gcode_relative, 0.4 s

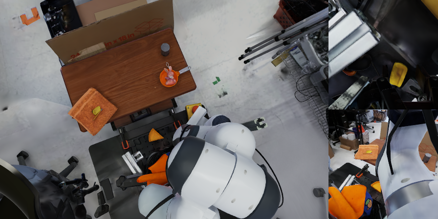R 197 -227 3, -3 1 -100, 58 -81 -3, 42. Camera 186 -17 1154, 16 -6 -99, -33 -94 0

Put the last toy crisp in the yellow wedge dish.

G91 G1 X-0.2 Y-0.1 Z-2.5 A0.0 B0.0 C0.0 S42.1
